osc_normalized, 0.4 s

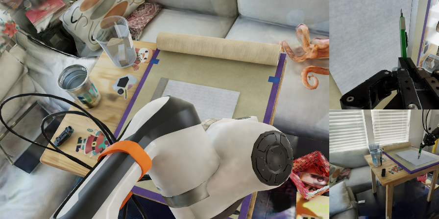R 462 -36 111, 46 52 -72, 23 71 66, 7. Camera 151 -179 724, 51 26 -82, 13 -97 -22

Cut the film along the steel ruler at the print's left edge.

[-0.041, 0.273, 0.082, -0.260, 0.104, 0.034, 1.00]
